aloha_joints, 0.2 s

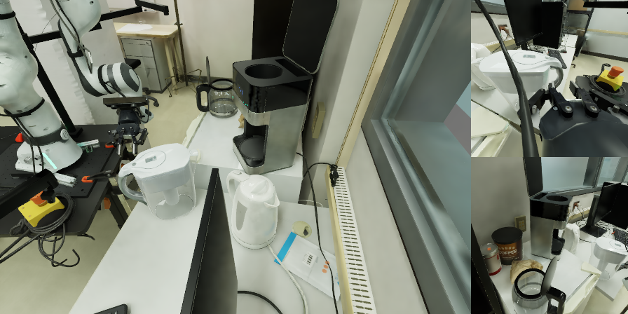R joints 18 12 10 -159 -68 107 -10, 300 -72 101, 13 -92 -38, -99 -16 5, 41. Camera 669 -717 645, 1 75 -66, 100 -1 0
[0.321, 0.204, 0.169, -2.770, -1.188, 1.866, -0.183, 0.47]

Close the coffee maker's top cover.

[0.331, -0.050, 0.207, -2.678, -0.948, 1.835, -0.575, 0.54]
